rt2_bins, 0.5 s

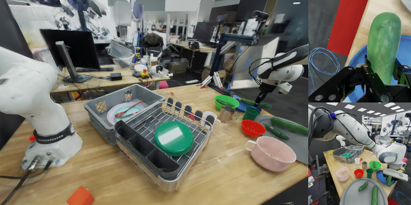R 674 -338 41, 0 0 -100, -38 92 0, 35. Camera 193 573 520, 80 -25 -55, -28 -96 2

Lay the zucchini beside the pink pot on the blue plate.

0 128 128 128 128 128 128 152
